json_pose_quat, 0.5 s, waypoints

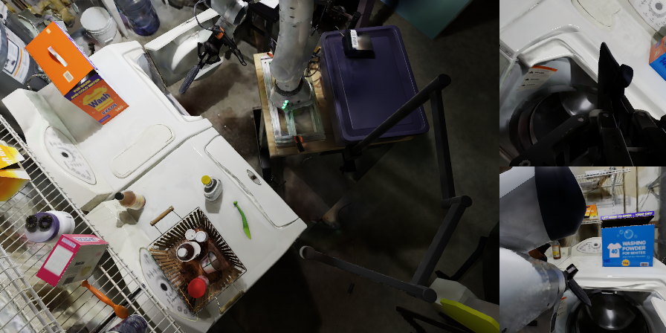R 396 -150 79, 68 62 -38, 70 -41 58, 8. Camera 272 660 1192, -4 -25 -97, -99 14 0
{"arm": {"position": [0.396, -0.150, 0.079], "rotation": [0.018, -0.630, -0.542, -0.555], "gripper": 0.008}}

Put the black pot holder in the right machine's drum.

{"arm": {"position": [0.430, -0.194, -0.017], "rotation": [0.036, -0.736, -0.441, -0.513], "gripper": 0.000}}
